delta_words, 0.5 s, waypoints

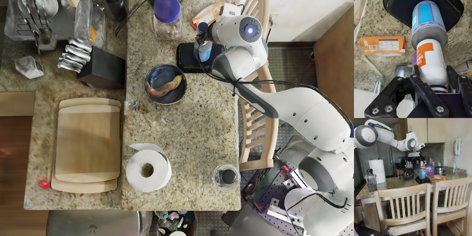R 97 1027 569, -30 85 44, -82 0 -57, 50. Camera 1253, -1 98 22, 100 1 0

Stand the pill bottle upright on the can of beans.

R right 2 up 1 near 3 tipaway 0 close 14
